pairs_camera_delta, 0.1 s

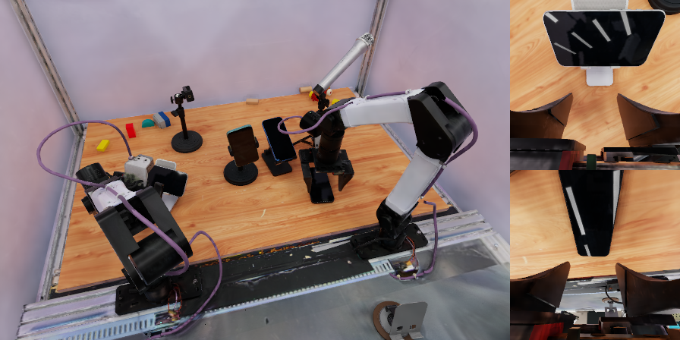R 205 48 979, -1 64 77, 100 -4 4, 85. L -302 97 915, 21 -6 98, 95 24 -19, 85. Camera 779, 0 -71 -70

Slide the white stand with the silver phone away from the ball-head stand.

R: position x=+0 y=+0 z=+0 grip=-1 | L: position x=+5 y=+7 z=+1 rotation rx=-0.9 ry=+1.5 rz=-1.4 grip=+1
